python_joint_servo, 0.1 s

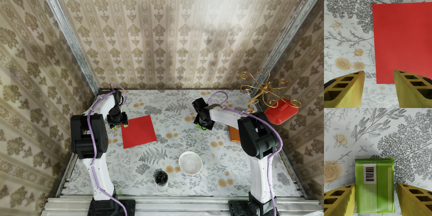R joints 24 125 87 -37 18 50, 445 -166 15, 34 -19 -92, -47 -88 1, 54. L joints 3 117 94 -67 0 -12, 386 327 77, -1 0 -100, 27 -96 -1, 40. Camera -70 77 811, 63 2 -78, 1 -100 -1
right.servo_j([0.417, 2.189, 1.526, -0.650, 0.316, 0.865])
right.gripper.move(0.054)
left.servo_j([0.051, 2.046, 1.634, -1.164, -0.004, -0.214])
left.gripper.move(0.040)

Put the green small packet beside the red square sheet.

right.servo_j([0.417, 2.170, 1.554, -0.694, 0.315, 0.866])
right.gripper.move(0.038)
